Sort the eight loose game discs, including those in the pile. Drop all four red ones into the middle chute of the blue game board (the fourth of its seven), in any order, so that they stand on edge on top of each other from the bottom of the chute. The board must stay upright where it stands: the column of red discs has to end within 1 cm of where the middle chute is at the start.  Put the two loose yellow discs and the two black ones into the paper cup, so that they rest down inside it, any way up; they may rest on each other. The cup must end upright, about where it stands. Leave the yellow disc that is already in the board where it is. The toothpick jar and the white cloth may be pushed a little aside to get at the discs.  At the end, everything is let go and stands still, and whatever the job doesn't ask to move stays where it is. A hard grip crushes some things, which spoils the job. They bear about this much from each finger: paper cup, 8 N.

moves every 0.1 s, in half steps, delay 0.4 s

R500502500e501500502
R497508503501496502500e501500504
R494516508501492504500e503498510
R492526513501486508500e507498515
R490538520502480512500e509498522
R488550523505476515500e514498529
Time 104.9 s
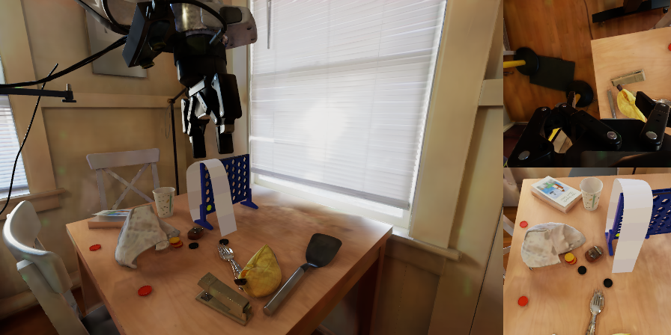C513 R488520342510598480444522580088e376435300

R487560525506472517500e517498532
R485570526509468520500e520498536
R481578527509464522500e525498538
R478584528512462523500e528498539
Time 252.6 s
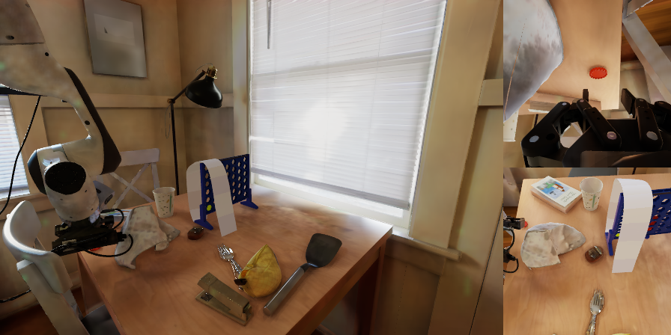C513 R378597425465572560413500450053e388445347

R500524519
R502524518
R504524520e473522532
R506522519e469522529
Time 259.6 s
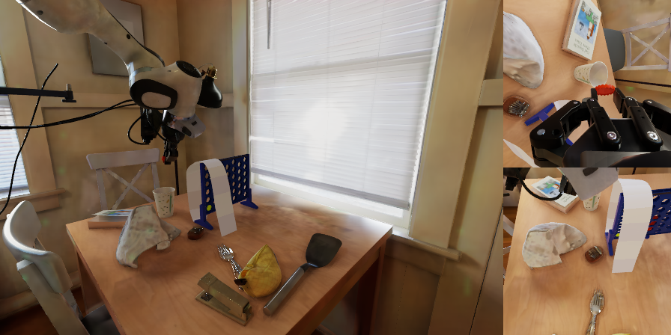C513 R430542463461578548474440575030e395442341

R579494550479528519490
R585494554476532523490
R569498549480526517490
R576498553480528521490e555560558
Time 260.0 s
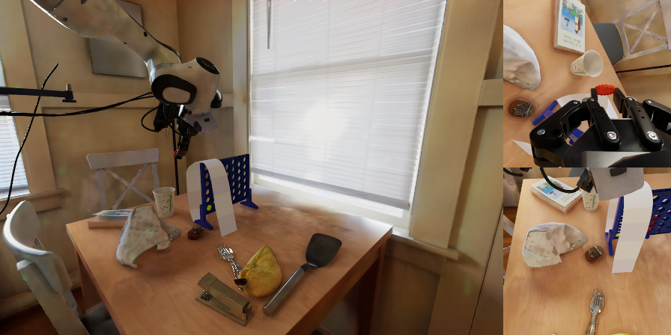C513 R439538468459577548492444583030e399446347

R582500557479532526490e562570560
R591498561476538531490
R598502563475542533490
R599506566475542533490
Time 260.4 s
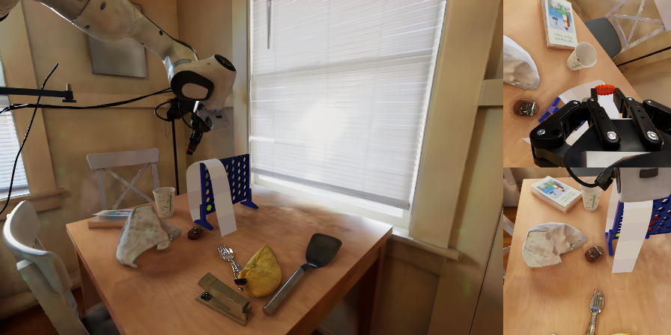C513 R448535472457577548508451587030e403451352

R596512568475542533490
R589518568475540533490
R579524563476536531490
R565526557481530527490
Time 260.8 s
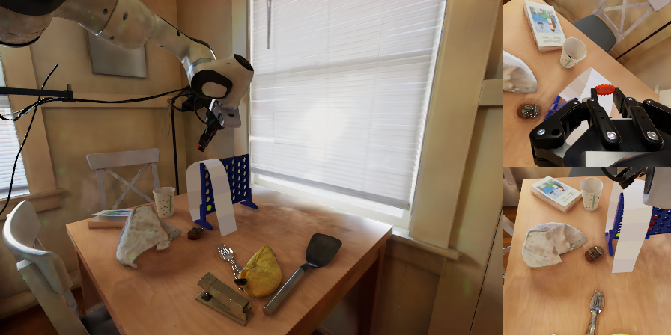C513 R459533476455575548530462587030e410458357

R550532551484524522490
R538534545487520517490
R528534539488516514490
R522530535491514511490
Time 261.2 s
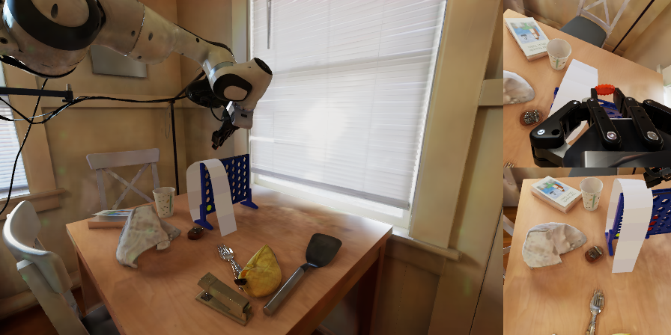C513 R471533482453572550551476583030e419469363

R518526530493512511490
R517524526493512511490
R518524524493512511490
R518524522493512511490
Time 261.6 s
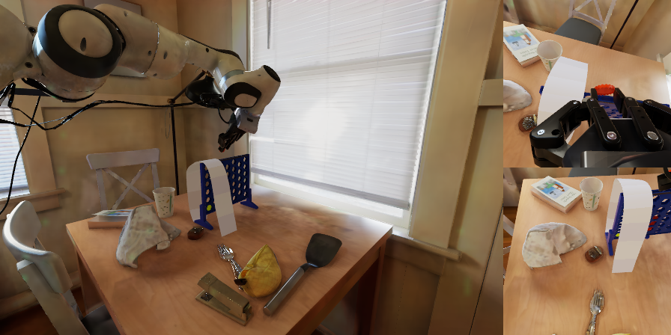C513 R476537486452571550559484579030e425479366

R514522518493510511490
R511518515494508508490
R510512511496506506490
R508510510497506505490
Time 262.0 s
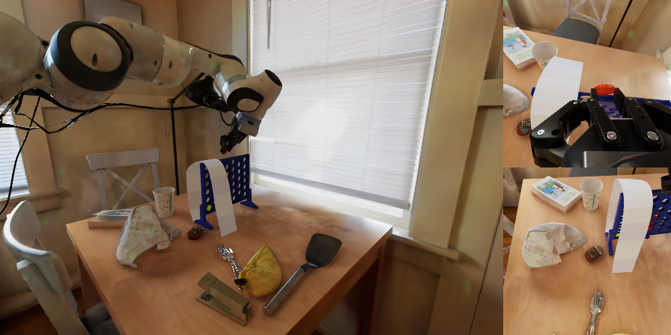C513 R477539489452571551562487577030e427484368

R505508509497504505490
R505508509496504506490
R507506508497504505490
R507502508e513520500
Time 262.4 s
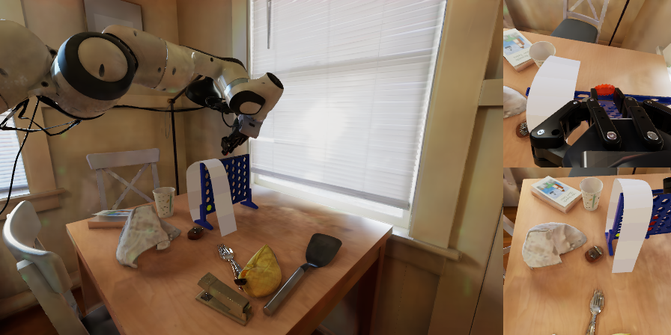C513 R478540490451571551564489576030e429487368

R504494507
R501490504
R501490502
R497496499
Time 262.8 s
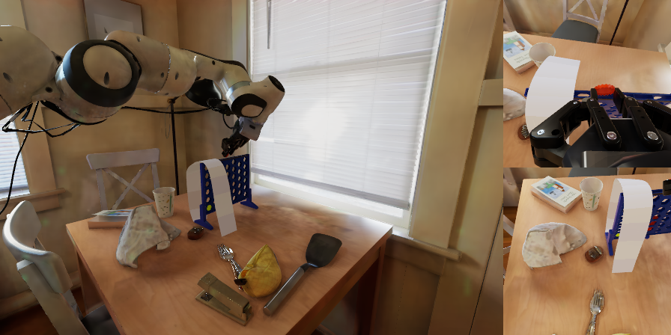C513 R478542490450570551566492575030e430490368

hold
R497504497
R499502496
hold
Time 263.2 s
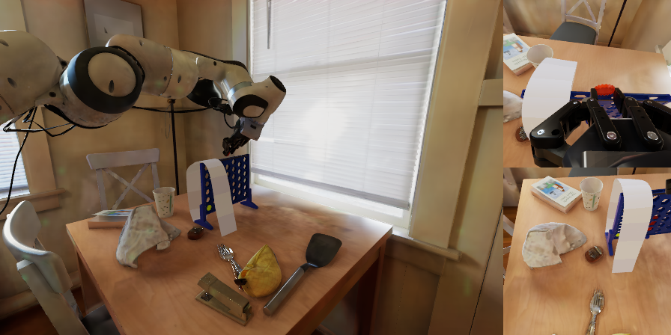C513 R479541491450570552566492575030e431492368

hold
R499504498
R501506497
R501510497
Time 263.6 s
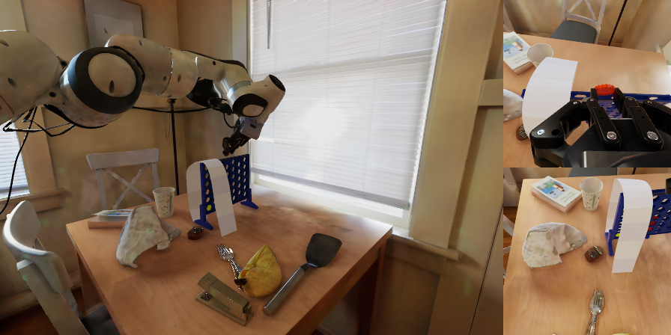C513 R479541491451570551566492575030e431492368

R500512500
R500514500
R501516502
R501512502
R501510504
R501506504
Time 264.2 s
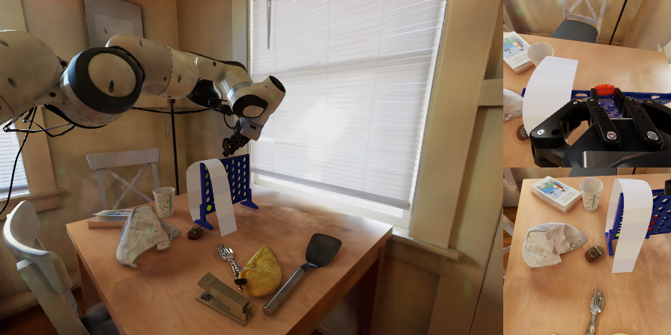C513 R479542491450570551566493575030e431492368

R501506504
R501506504
R501506504
R501506504
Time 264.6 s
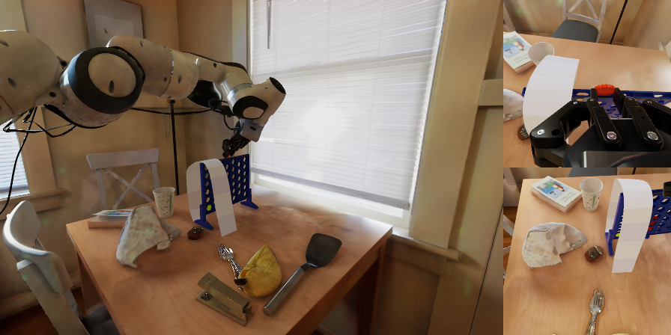C513 R479543490450570550566493575030e431492368

R501506504
R503506503
R501504502
hold
R502492499
R502490499
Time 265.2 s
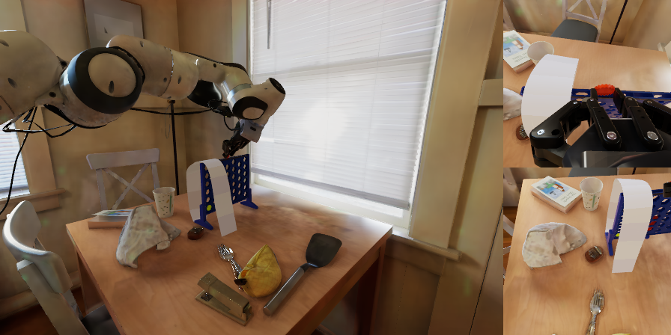C513 R479544491450570551566492575030e431492369

R502490499
R502492499
R502494499
hold
hold
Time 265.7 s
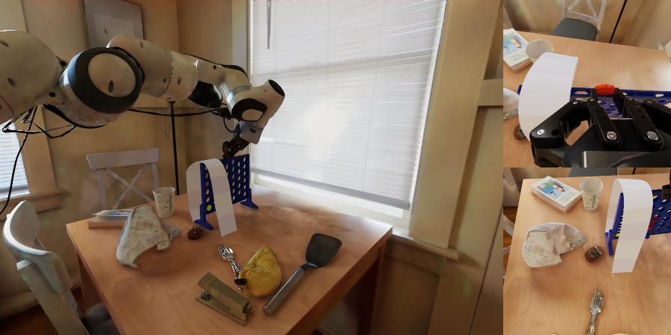C513 R479545491451571551566492575030e431492369

hold
hold
hold
hold
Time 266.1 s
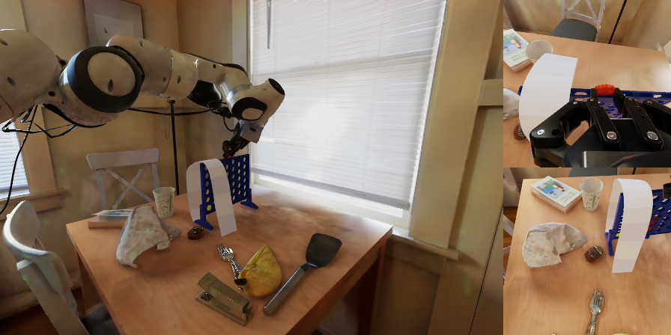C513 R479544491451571551566491575030e431492369

R500500500500500500515
R499500498500500500515
R499500498500500500514
R497500499500500500507
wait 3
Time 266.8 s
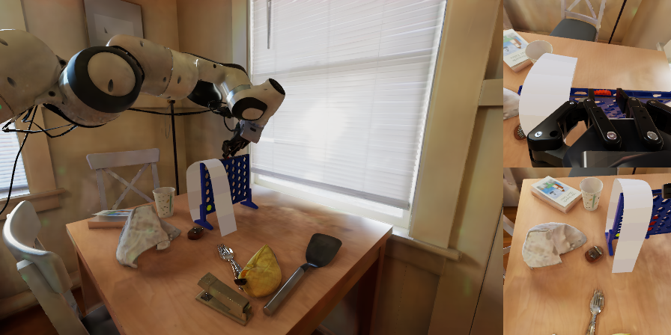C513 R479544491451570551566491575041e431492369

hold
hold
hold
hold
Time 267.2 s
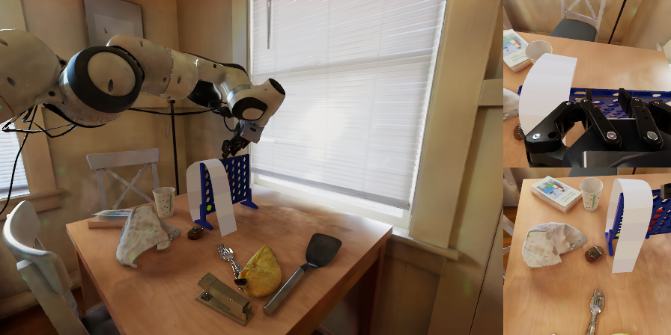C513 R479544491451570552566491575045e431492369

R510478491
R521456481
R539436458
R554424438
R565420422499498503536
R571422414499498503536
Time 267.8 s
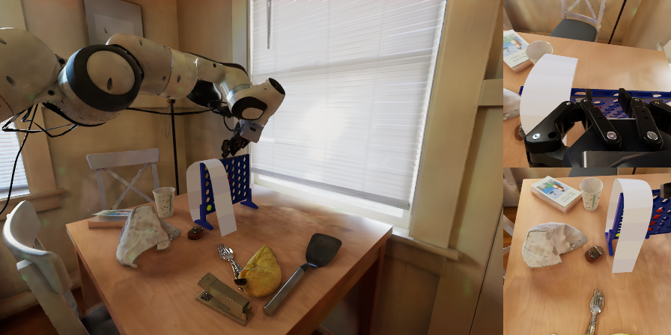C513 R480543491451570551566491575045e431491368

R573426413498498501532
R571430414497498499523
R548454442497498499514
R528478470497500499505
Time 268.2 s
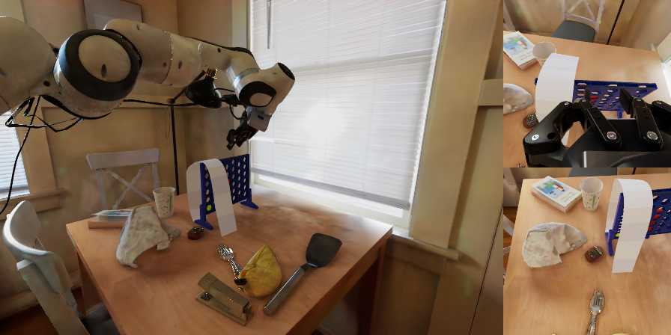C513 R485534484451570552566491574048e432487365

R510498492
R499508504
R497510505
R499510504
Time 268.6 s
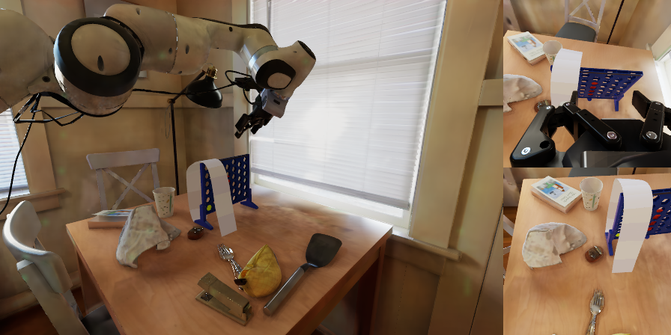C513 R496522471450569552566491575081e438486359

R503508501e513526500
R504506501e513524500
R504502501e512522498
R506500498
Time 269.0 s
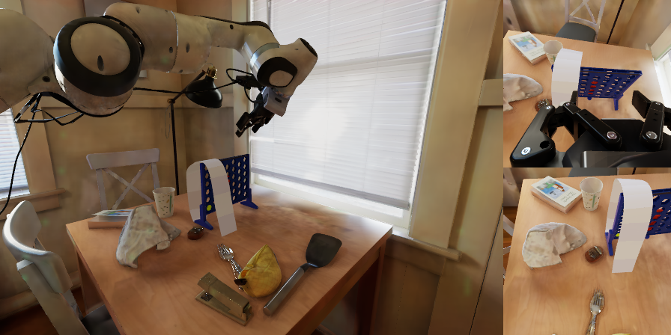C513 R497521470450569552566491575081e439486358

R506498498
R504496499
hold
hold
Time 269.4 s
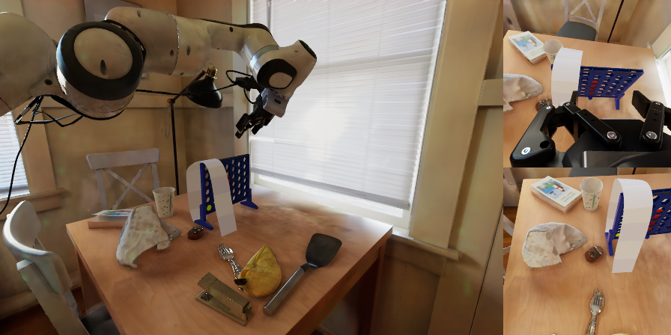C513 R496522470451570551566492575081e439487359

hold
hold
hold
hold
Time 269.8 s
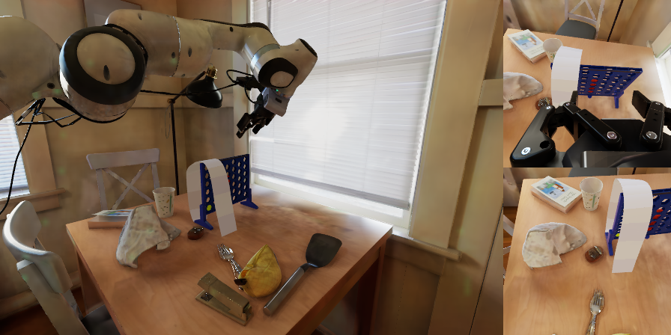C513 R497522470451571551566491575081e440489358

hold
hold
hold
hold
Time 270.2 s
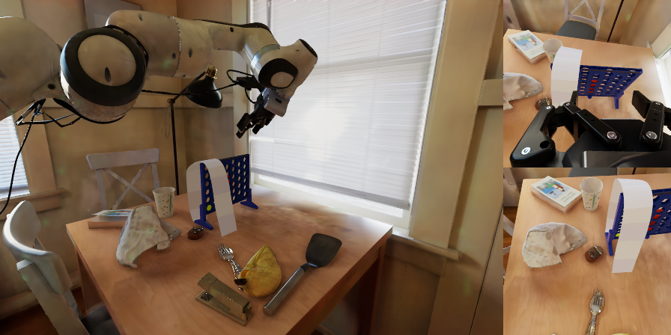C513 R497522470451570551566491575081e440489358

hold
hold
hold
hold
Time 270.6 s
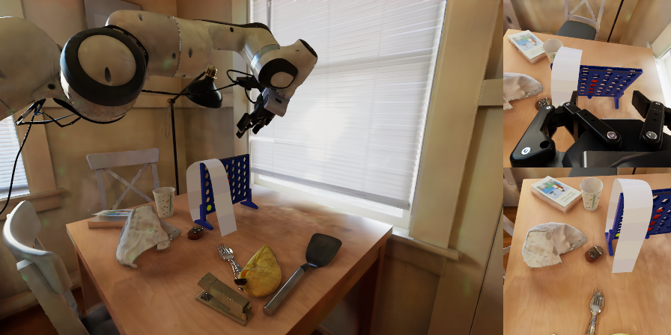C513 R497522470451570551566491575081e440489358

hold
hold
hold
hold
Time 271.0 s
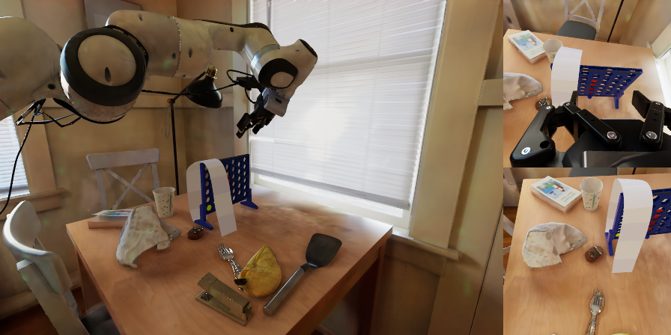C513 R497522470451570551566491575081e440489358

done
